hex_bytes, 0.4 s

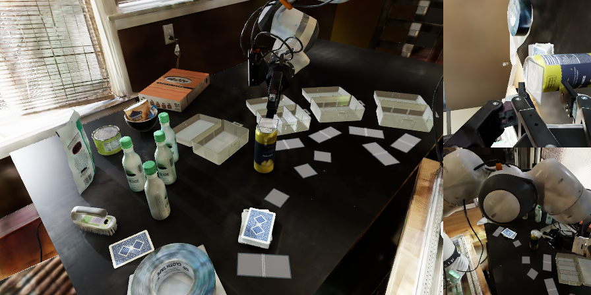R 124 390 684, -29 31 -91, 5 95 31, 42. Camera 546, -2 60 80, 100 3 0

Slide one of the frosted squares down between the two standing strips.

7F883880E91980980183F
